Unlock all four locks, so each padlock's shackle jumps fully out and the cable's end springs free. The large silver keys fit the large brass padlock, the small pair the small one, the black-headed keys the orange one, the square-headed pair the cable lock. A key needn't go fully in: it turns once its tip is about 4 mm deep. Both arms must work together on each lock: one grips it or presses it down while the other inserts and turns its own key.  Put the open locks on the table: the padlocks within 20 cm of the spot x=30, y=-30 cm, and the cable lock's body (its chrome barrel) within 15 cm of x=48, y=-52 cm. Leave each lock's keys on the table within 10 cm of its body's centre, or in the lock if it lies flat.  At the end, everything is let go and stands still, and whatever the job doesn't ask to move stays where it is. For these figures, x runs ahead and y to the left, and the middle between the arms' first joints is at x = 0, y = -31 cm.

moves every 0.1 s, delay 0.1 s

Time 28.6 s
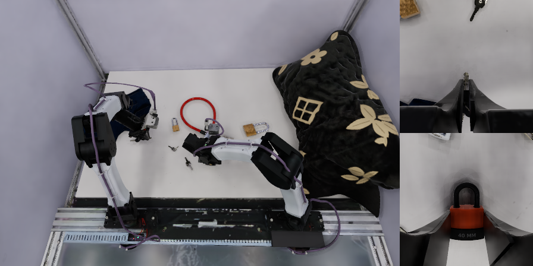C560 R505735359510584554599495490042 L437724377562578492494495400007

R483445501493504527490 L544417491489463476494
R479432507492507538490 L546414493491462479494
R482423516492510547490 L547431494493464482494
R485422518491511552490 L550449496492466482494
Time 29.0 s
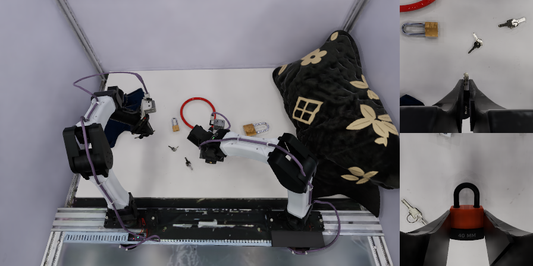C560 R505723358497588548598512485042 L446706376574566511527485405007

R488422524495509555490 L550466493489466481494
R487420531499507557490 L548473493486466480494
R490431536506504556490 L547473492486466478494
R493439540512503554490 L546470493486465478494
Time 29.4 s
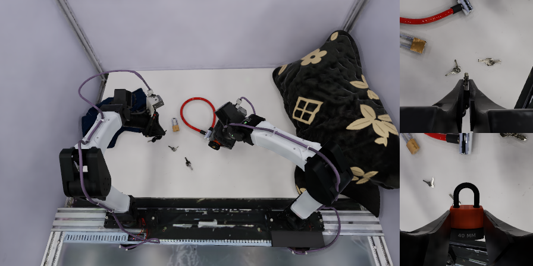C560 R509706364471585545584545469042 L458701371576560524549471418007

R502460533511502546490 L544469493486464476494
R507472528510502538490 L542469494486463474494
R504469522509500530490 L539467496485460471494
R500462517510499525490 L536465497485458469494
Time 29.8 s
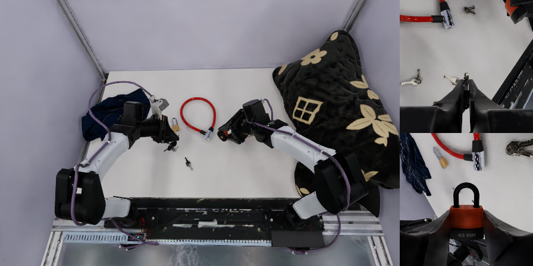C560 R518704373450570551557571458042 L473699364577552538564444447007

R484444510515492527490 L531453502488454465494
R473434503519486530490 L527443506491451462494
R464425489523476537490 L520430510497447456494
R460418478525469541490 L514421513503444451494
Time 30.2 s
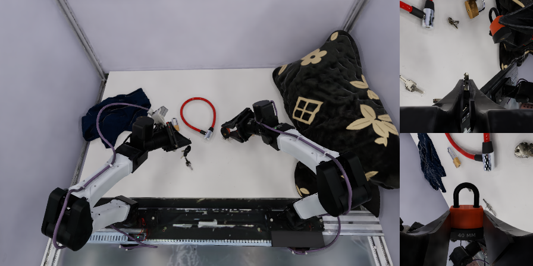C560 R518700374440560552545580460042 L485695358570543557561423483007

R462418467526462542490 L509417508506445446494
R465418459526458541490 L504413503509446441494
R469425456525455537490 L507422493508455444494
R474438455522453532490 L510432485507463447494
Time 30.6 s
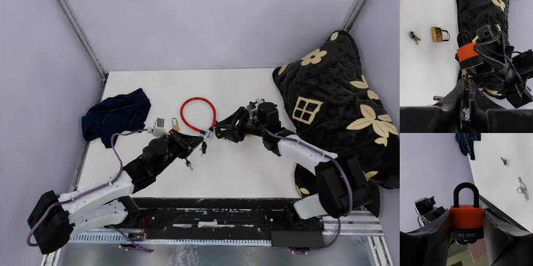C560 R509687367413530539524595479042 L496681354554519582533405501007

R477455461517456524490 L516454481504477461494
R478464466514459519490 L518472481502488474494
R480466481513470514490 L509482488501496485494
R480467492512479511490 L505485492500501491494
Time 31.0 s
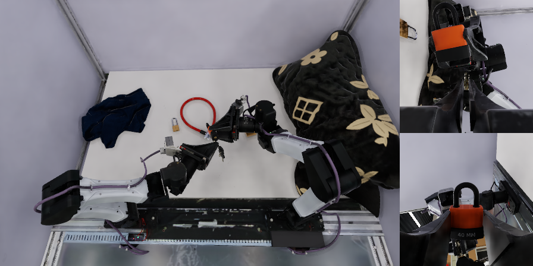C560 R502681360401510511509599488042 L508676345545505589510400501007

R488473495510487508490 L500481495501501492494
R493479496509491507490 L498480496501501492494
R497483494508492506490 L498480497501500492494
R497484494509492506490 L498480497501500492494
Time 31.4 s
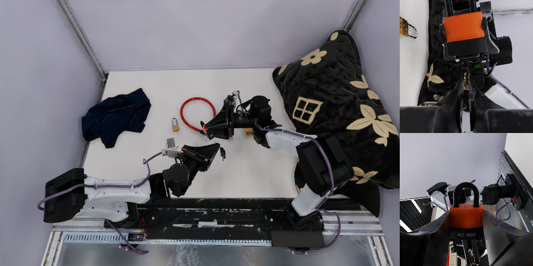C560 R499677360400506503506599490042 L508677345545505589509400502007

R497485494509492505490 L498480497501500492494
R497485494509492505490 L498480497501500492494
R497486495508493505490 L498481497501500493494
R498488495508495504490 L497482499501500493494
